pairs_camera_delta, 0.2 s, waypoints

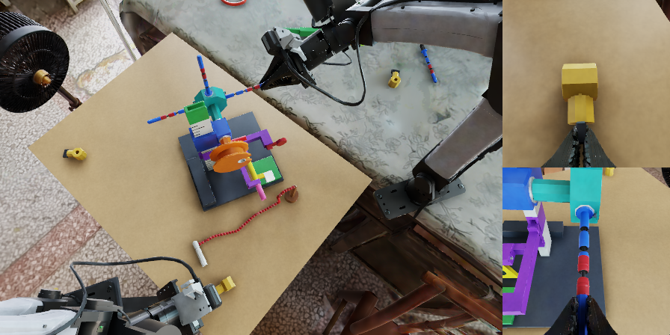R 30 -175 653, -80 46 37, -35 -88 33, 7. L -86 262 640, 64 -6 77, 47 81 -34, 5. Camera 709, -2 -37 -93

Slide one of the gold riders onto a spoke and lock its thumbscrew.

R: position x=+0 y=+0 z=+0 rotation rx=+0.1 ry=-0.2 rz=+0.0 grip=-3 | L: position x=+1 y=-7 z=-17 rotation rx=+0.0 ry=+0.1 rz=+0.0 grip=-5
